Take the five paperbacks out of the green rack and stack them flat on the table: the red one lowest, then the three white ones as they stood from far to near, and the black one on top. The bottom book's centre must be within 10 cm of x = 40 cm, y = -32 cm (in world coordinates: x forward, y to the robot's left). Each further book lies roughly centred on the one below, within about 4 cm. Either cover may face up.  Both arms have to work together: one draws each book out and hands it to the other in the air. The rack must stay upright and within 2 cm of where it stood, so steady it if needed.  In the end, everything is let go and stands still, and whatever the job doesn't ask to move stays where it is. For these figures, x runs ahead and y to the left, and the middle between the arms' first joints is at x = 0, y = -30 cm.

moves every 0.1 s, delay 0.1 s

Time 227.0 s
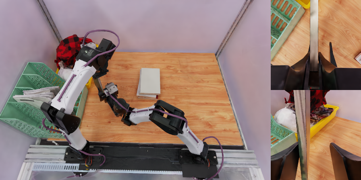C558 R452691377446483583584501555055 L452664377461575554584504554011

R495503500 L501496504
R495502500 L498497502
R496500500 L497498500
R498499500 L496499499
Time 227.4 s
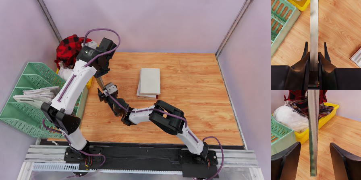C558 R452692378446485583584500555055 L454663378463574557585501553011

L496499499
L496499499
L497499498
L497499498
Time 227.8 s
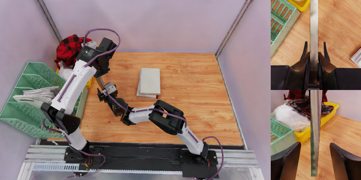C558 R451693378446485583584499555055 L453663379463573557584501554011

L497500498
L498500498
L498500498
hold
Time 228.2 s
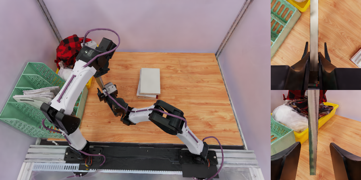C558 R452693378446485583584499554055 L453663378463573557584501554011

L499502499
L500503499
L500502500
hold
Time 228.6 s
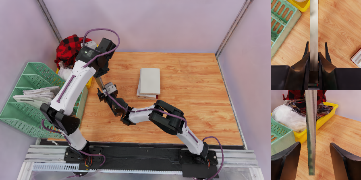C558 R452693378447485583584499554055 L453663378462573557584501554011

hold
hold
R497499498501500500460
R495499497501500500460
R495499497501500500460
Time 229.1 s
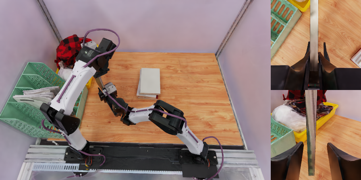C558 R452692378447485583584499554031 L453663378462573557584501554011

R497501498500500500482
R499503500500500500488
R499503500500500499490
R499503500500500499490
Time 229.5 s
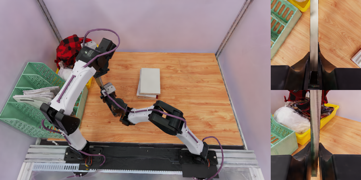C558 R451692377447484583584500554011 L453663378462573557584502554011

R500503500500500499490
R499503500
R499503500
R500503500
R500503500
R500503499
R500503500
R500503500
R500503499
R500503500
R500503499 L501501500499500500525
R500503499 L501501500499500500525
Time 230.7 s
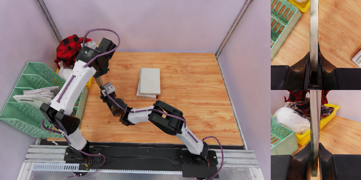C558 R451692378447484583584500554011 L453663378462573557584502554011

R500502500 L501500500499500500522
R500493499 L501502500
R501481499502499506490 L501503499
R501478500502499508490 L501504499
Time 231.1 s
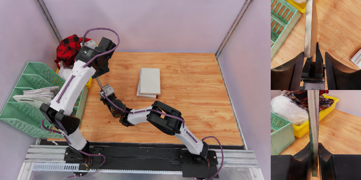C558 R451698377447490584585495553011 L453662378462572558584501554035

R501478500502499507490 L501504499
R501479500502499507490 L504495494501500501500
R501480500502499507490 L507485489503500502500
R501482500502500506490 L508477483506500503500
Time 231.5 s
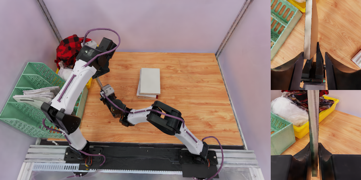C558 R450697377447489584584496553011 L453662378462573557584502554035

R502485500501500504490 L508474480507500504500
R516483503494499505490 L504478480506500505500
R531482507487497507490 L501479479506500505500
R541480511481496510490 L495482479506501505500
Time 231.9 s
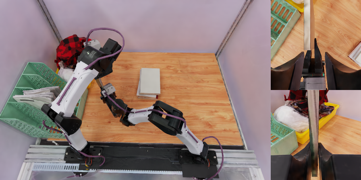C558 R452692376446485583584501555011 L458656374462569562586501551035

R547478520477497512490 L491485478506502505500
R546486525474497511490 L488487478507503504500
R541502523472495508490 L486489479506504503500
R536516520469493505490 L489491484506504503500
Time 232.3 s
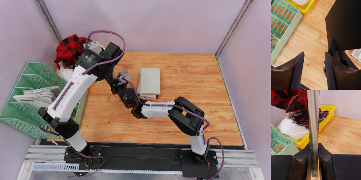C558 R467676382446489584580524555011 L457653368462565566587502549035

R533525519468492503490 L493493490505504503500
R533529518467492503490 L497496494504503503500
R534528518467492504490 L498498497503503503500
R535528517467492505490 L498498498502502503500
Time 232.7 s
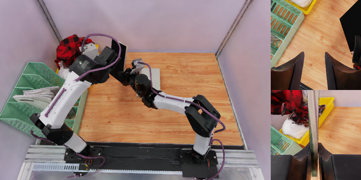C558 R479674389442503581574544551011 L455651365463562569589501546035

R534525516467492506490 L497498498502501502500
R534523514468492508490 L497497498502501502500
R533518513470492510490 L497497498502501502500
R533514509472492511490 L497498498
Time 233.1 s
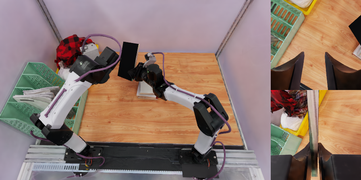C558 R493681396437521575568562539011 L455651365463562570589502546035

R533511507473492512490 L498498498
R533511503473492513490
R533513500474492513490
R533517496474492514490
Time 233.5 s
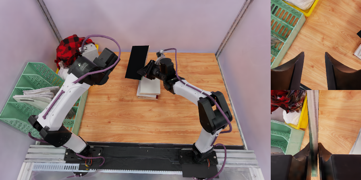C558 R506685399431531566558578524011 L454650364463560571589502545035

R533523492473492513490
R531534484472492513490
R530547476469492512490
R522556472471492509490
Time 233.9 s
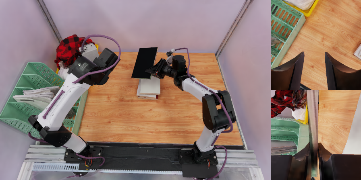C558 R517686399424532557545589510011 L454650364463560571589502545035

R515554473475493508490
R506549482483494505490
R501547489488496503490
R499543496492497502490
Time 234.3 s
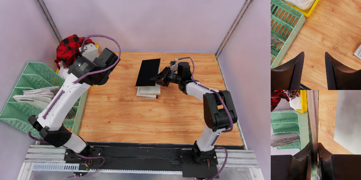C558 R523696391420536547538592495011 L454650364463560571589502545035

R500539499494498501490
R500531500495498500490
R500525500495498500490
R501522500494499500490
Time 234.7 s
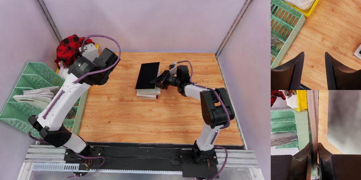C558 R522702391419535546537593495011 L454650364463560571589502545035

R501522499494499500490
R501523499493499499490
R501524498493499499490
R501522498493499499490
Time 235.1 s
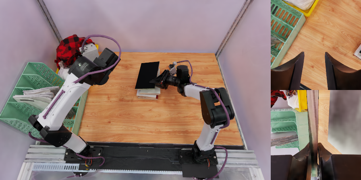C558 R522702391418535546537593495011 L455650364463560571589502545035

R502516498495499499490
R502507499
R501501499
hold
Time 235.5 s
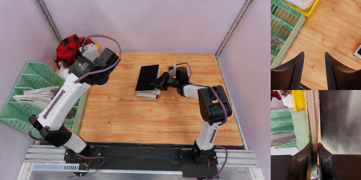C558 R522707391418537544537592491011 L455650364462560571589502545035

hold
hold
R500500500499500500538 L502506514504498503530
R500500501499500500538 L504511528509496506530
R500499501499500500534 L504512530509495506522
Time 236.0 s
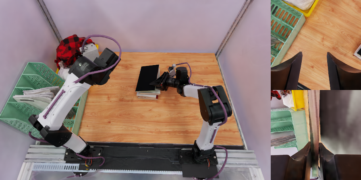C558 R523707391418537544537592492029 L455651365462559571589503546053

L504512538513494508500
L504508543516493508500
R500499503 L501507541516493508500
R503499502 L503507545517492509500
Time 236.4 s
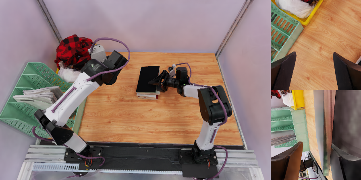C558 R522707391418537543537592491048 L457658374455550574587505549064

R506499501 L502507547518491509500
R508500501 L499506544517491509500
R515500499 L499507545518489509500
R519499497 L499506546519489509500
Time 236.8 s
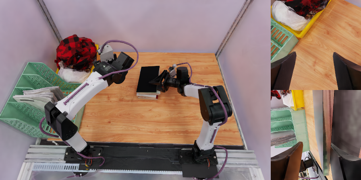C558 R524707391418537543537592491048 L460663386448537577584507554064

R520499495 L499504542518489509500
R524496492 L499507542517488509500
R527493488 L500505543518487509500
R521492487 L497501533515489506500
